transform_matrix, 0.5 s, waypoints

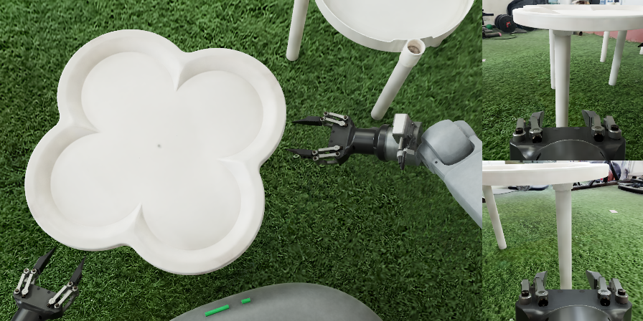R 485 -203 157, 45 80 -40, 86 -50 -3, 60. L 366 278 156, 75 -52 -41, -56 -83 2, 59. Camera 119 8 1248, 30 -8 -95, -26 -96 0
right matrix: 0.223 0.865 0.450 0.485 0.338 -0.502 0.796 -0.203 0.915 -0.025 -0.404 0.157; gripper: 0.060
left matrix: 0.346 -0.563 0.751 0.366 -0.215 -0.826 -0.520 0.278 0.913 0.018 -0.407 0.156; gripper: 0.059

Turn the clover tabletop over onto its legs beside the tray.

done
